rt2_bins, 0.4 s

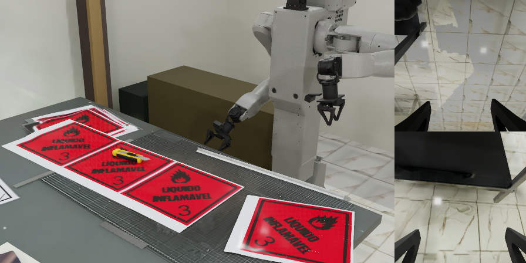R 302 -299 -228, 78 -10 -62, 0 -99 16, 90. L 383 373 127, 0 20 -98, -100 -1 0, 62. Base. Head 0 29. Camera 2043 1160 851, -68 -61 -40, -67 74 0

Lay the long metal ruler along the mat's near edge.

0 128 128 128 128 128 128 2 128 128 128 128 128 128 81 143 124 128 128 128
